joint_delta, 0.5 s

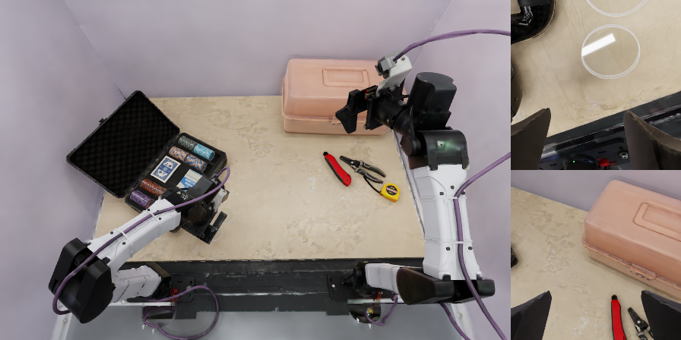R joints 0 77 98 -44 -23 -9, 374 -240 394, 85 39 -37, 42 -91 -1, 90. L joints -36 75 47 -54 -3 -6, 159 191 61, 12 -5 -99, -51 -86 -2, 73. Camera -83 7 925, 47 0 -88, -1 -100 -1

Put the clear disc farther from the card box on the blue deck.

L470479484581490468499
